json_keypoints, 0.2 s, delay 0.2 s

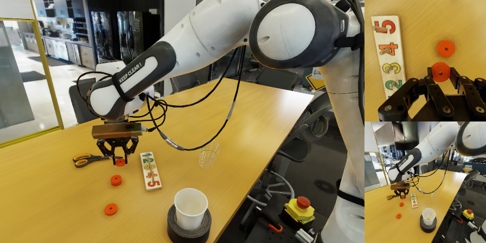R 645 174 69, -4 2 -100, 55 84 0, 37. Camera 112 459 516, 59 -68 -44, -74 -67 5
{"arm": {"points": [649.4, 171.8, 188.9, 629.5, 150.7, 69.1, 660.6, 198.1, 69.0]}}

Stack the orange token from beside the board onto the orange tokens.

{"arm": {"points": [625.3, 207.4, 158.8, 619.3, 199.5, 38.8, 630.9, 216.4, 38.9]}}
